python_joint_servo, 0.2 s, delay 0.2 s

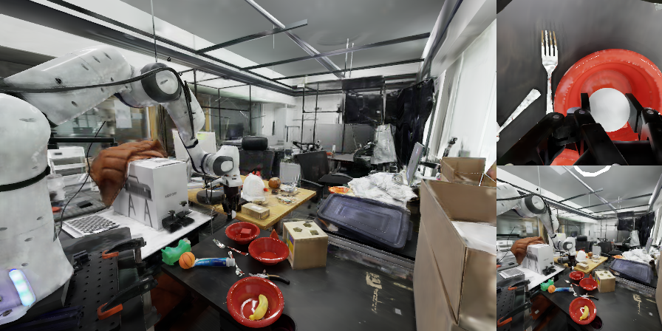R joints 26 55 -6 -92 6 148 76, 630 239 136, 0 1 -100, 86 51 1, 39. Camera 169 -563 574, 56 80 -20, 82 -57 0
arm.servo_j([0.451, 0.958, -0.100, -1.614, 0.108, 2.585, 1.319])
arm.gripper.move(0.039)

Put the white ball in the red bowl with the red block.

arm.servo_j([0.430, 1.274, -0.105, -1.265, 0.113, 2.543, 1.328])
arm.gripper.move(0.000)
